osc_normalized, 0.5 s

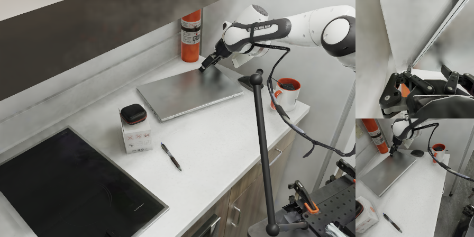R 867 -5 17, 43 34 -84, -41 90 16, 83. Camera -166 723 812, 66 -38 -65, -50 -87 0

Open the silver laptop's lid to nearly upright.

[-0.003, 0.006, 0.028, 0.000, 0.000, 0.000, -1.00]
